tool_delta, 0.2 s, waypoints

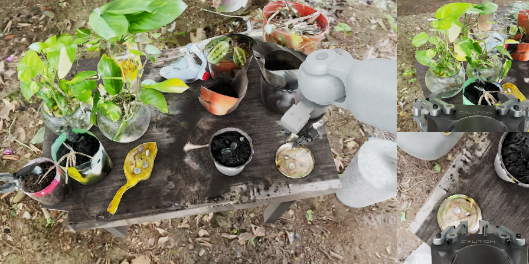R 225 782 366, 0 100 1, -70 -1 71, 22. L -421 636 277, 30 60 74, 93 0 -38, 101. Camera 882, -3 89 46, 100 3 0

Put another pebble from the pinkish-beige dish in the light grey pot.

R499496512500501500501
